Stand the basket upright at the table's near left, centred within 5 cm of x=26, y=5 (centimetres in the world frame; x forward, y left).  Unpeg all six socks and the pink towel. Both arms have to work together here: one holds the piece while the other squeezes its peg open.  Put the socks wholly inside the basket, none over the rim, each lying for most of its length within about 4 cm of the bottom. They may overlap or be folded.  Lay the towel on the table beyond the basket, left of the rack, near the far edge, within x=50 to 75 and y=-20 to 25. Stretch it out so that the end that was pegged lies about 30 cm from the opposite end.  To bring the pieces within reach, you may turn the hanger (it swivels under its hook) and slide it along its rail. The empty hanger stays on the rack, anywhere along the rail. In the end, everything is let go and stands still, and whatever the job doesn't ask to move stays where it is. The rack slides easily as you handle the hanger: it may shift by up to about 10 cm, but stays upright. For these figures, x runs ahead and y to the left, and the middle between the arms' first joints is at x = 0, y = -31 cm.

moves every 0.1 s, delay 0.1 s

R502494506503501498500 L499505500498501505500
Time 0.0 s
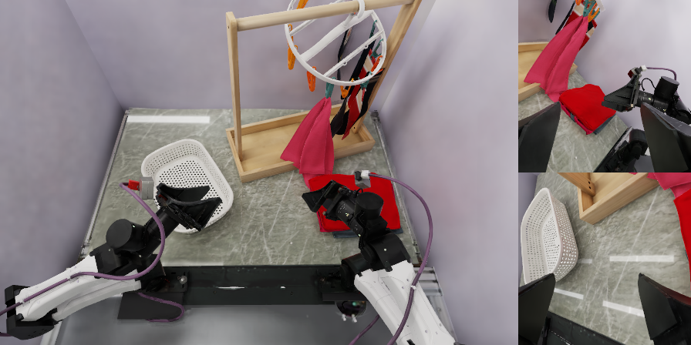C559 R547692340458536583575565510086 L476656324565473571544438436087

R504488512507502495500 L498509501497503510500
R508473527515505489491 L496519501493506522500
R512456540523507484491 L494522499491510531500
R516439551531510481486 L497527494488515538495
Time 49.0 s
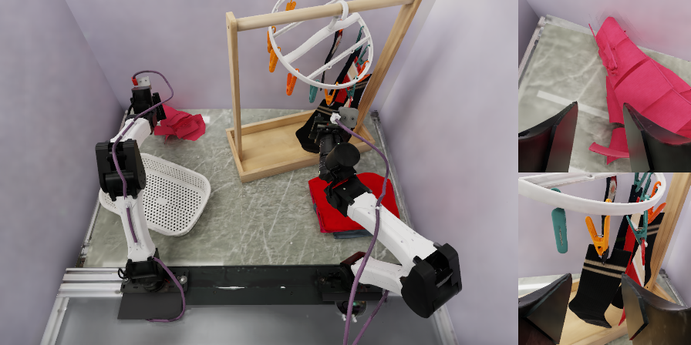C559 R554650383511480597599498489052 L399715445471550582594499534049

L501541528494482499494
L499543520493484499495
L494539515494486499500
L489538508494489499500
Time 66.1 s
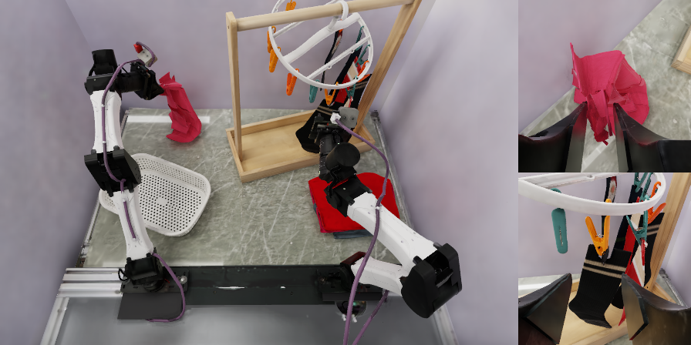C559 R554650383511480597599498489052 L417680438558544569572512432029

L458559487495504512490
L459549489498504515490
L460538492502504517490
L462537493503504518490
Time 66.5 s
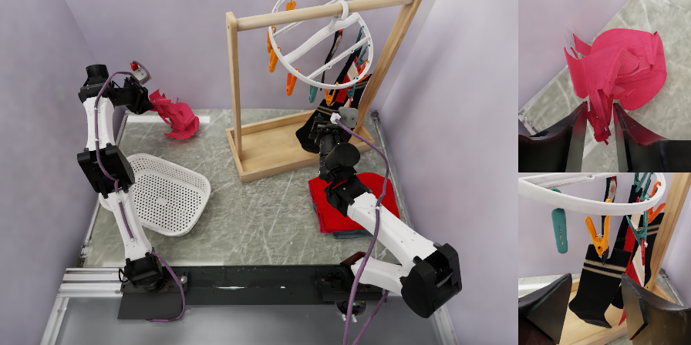C559 R554650383511480597599498489052 L406695435554553566571514431029

L464540493502504517490
L465535494503504517490
L467527496504505517490
L470527497504505516490
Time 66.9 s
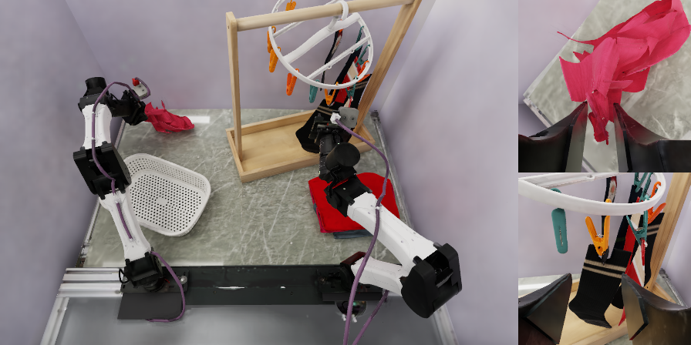C559 R554650383511480597599498489052 L397709434548560564566523429029

L473530496502505515490
L475537495501505514490
L476537495500505513490
L477539495499505512490
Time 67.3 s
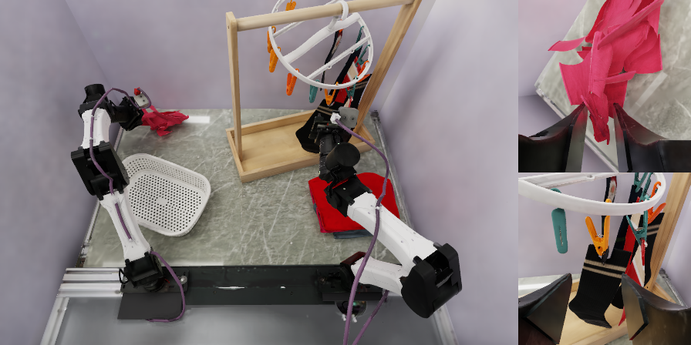C559 R554650383511480597599498489052 L389717433541564565558536427029

L480533496499504510490
L484532495498503507490
L490528494496502504490
L493524494496502502490
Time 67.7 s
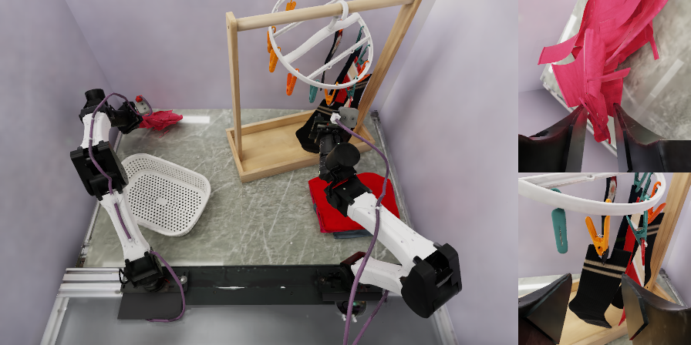C559 R554650383511480597599498489052 L385721434536566565553543427029

L495521493496501500490
L495519493496501500490
L496518493496501499490
L496517493496501499490
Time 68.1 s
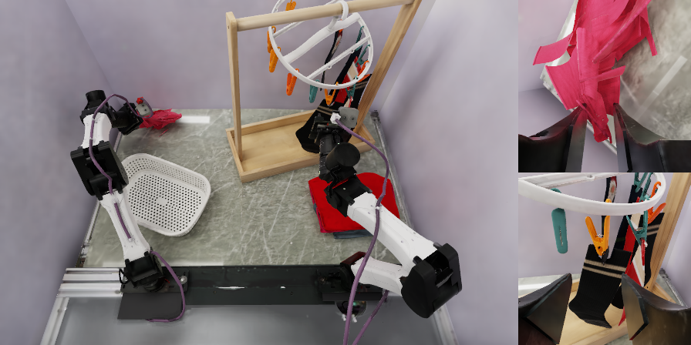C559 R554650383511480597599498489052 L384723434535567565551545427028

L497517493495501499490
L499513493496501498490
L502508494496501498490
L505503496497501498490
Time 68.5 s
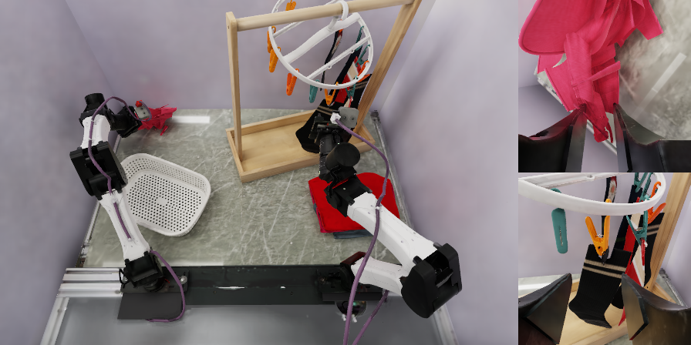C559 R554650383511480597599498489052 L382726433535568564551544426028

L505499498
L504496501
L503494503
L502494504
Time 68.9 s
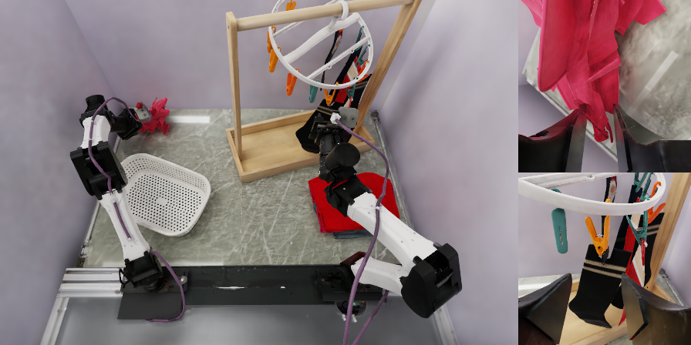C559 R554650383511480597599498489052 L383729431536570561551540424028

L500495504
L500495504
L499495503
L500496503
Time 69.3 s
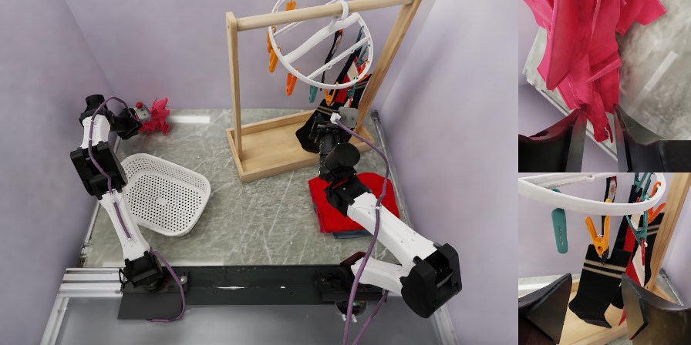C559 R554650383511480597599498489052 L383728431536570561551540424028

L500496503
L500496503
L501492503503497499490
L503488503503494497490
L507478502505486493490
L511468499505479490490
L514454499507474488490
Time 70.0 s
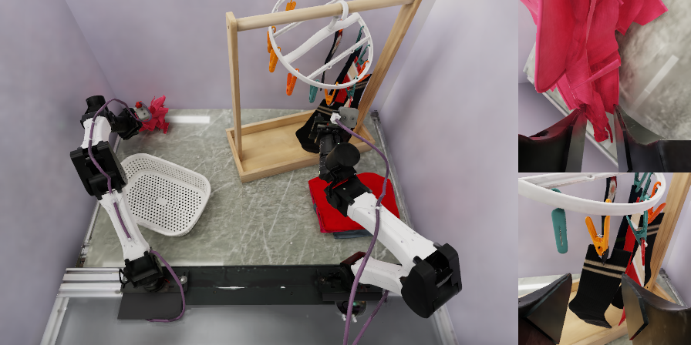C559 R554650383511480597599498489052 L383729432535568564557539428028

L513442504509471489490
L511440507510469489490
L508444505510467489490
L506450503509466488490
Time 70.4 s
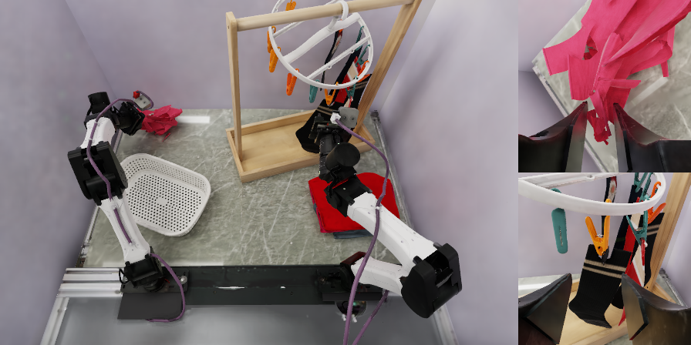C559 R554650383511480597599498489052 L388717432527561574576534444028

L505453502509465488490
L504453503510465489490
L503452502511465490490
L502451502513465491490
